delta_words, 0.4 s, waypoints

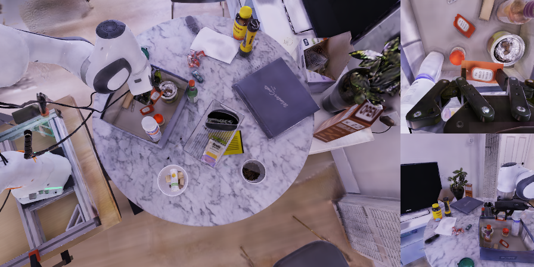R -177 769 327, 10 99 -7, 47 2 88, 54. Camera 942, 0 98 22, 100 0 0

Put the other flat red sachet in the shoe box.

R left 50 down 104 near 2 tipaway 1 ccw 3 close 40
